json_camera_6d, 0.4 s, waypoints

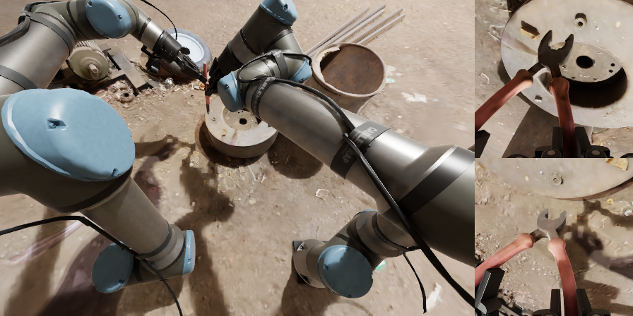R -99 -232 583, -61 29 73, 15 95 -26, 16. L -128 -298 640, 70 43 57, -16 -68 72, 14. Camera 747, -2 -43 -90
{"right": {"position": [-0.099, -0.232, 0.583], "rotation": [0.775, 0.048, 0.630, 0.150, 0.955, -0.257], "gripper": 0.016}, "left": {"position": [-0.128, -0.298, 0.640], "rotation": [-0.696, 0.596, 0.401, -0.164, -0.675, 0.719], "gripper": 0.014}}

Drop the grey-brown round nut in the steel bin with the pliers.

{"right": {"position": [-0.098, -0.227, 0.583], "rotation": [0.773, 0.024, 0.634, 0.148, 0.965, -0.217], "gripper": 0.016}, "left": {"position": [-0.128, -0.298, 0.640], "rotation": [-0.696, 0.596, 0.401, -0.164, -0.675, 0.719], "gripper": 0.000}}
